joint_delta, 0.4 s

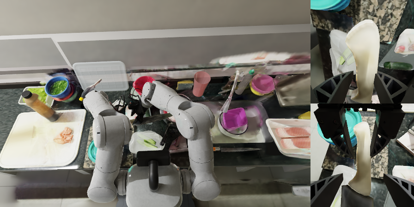R joints -125 99 116 -87 121 1 59, 358 116 236, -20 51 -83, 98 19 -12, 63. L joints 113 106 -67 -112 53 28 69, 342 171 216, -5 -40 -92, 97 19 -13, 39. Camera -86 -5 1136, 52 -1 -85, -2 -100 0

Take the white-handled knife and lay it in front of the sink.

R487524499490513488480501 L500500500500500500500461
